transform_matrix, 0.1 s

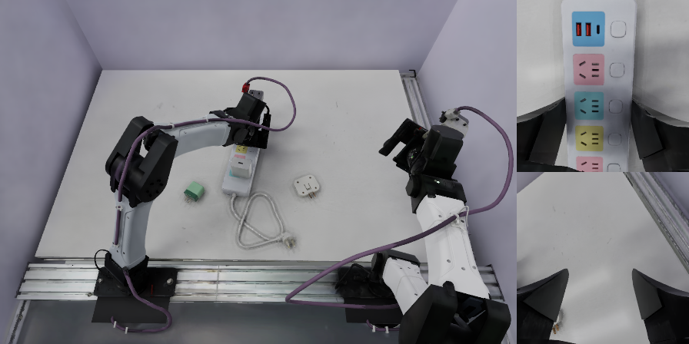R 297 -373 157, 84 -23 -50, -40 -87 -29, 87. L 430 31 27, 64 -10 -76, -18 -98 -2, 80. Camera -148 -24 836, 49 2 -87, 1 -100 -2
right matrix: 0.363 -0.405 0.839 0.297 -0.446 -0.866 -0.225 -0.373 0.818 -0.292 -0.495 0.157; gripper: 0.087
left matrix: 0.744 -0.182 0.642 0.430 -0.151 -0.983 -0.104 0.031 0.651 -0.019 -0.759 0.027; gripper: 0.080

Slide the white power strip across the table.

right matrix: 0.365 -0.405 0.838 0.297 -0.446 -0.866 -0.225 -0.373 0.818 -0.291 -0.497 0.157
left matrix: 0.771 -0.149 0.619 0.399 -0.125 -0.989 -0.082 0.021 0.624 -0.015 -0.781 0.030; gripper: 0.038
